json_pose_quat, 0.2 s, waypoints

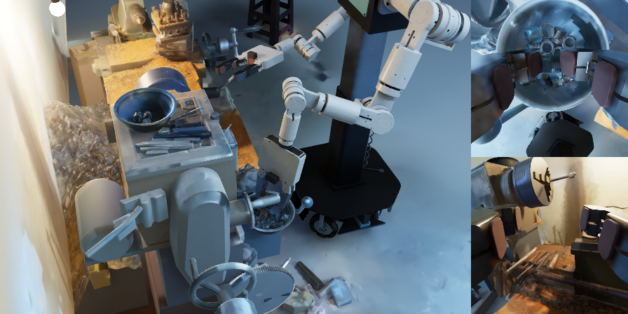R 553 -168 886, 90 43 3, 43 -88 -21, 101. L 597 507 747, 17 6 -98, 52 -86 4, 26. Base. Head 0 35. Camera 1124 1799 2258, -22 -71 -67, -96 30 0
{"right": {"position": [0.553, -0.168, 0.886], "rotation": [0.233, -0.691, -0.080, -0.680], "gripper": 0.101}, "left": {"position": [0.597, 0.507, 0.747], "rotation": [0.004, -0.959, -0.269, -0.092], "gripper": 0.026}, "base": [0.000, 0.000, 0.000], "head": [0.000, 0.612]}

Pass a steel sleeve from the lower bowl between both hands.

{"right": {"rotation": [0.229, -0.696, -0.081, -0.675]}, "left": {"position": [0.577, 0.383, 0.819], "rotation": [-0.120, -0.936, -0.331, -0.003]}, "head": [0.000, 0.604]}
